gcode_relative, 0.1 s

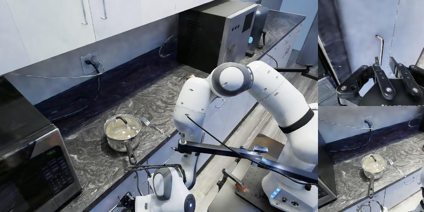R 467 470 -93, 75 25 -61, -63 1 -78, 30. Camera 57 716 798, 51 -60 -62, -76 -65 0

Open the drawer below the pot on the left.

G91 G1 X1.9 Y1.0 Z-1.4 A0.0 B0.0 C0.0 S30.0
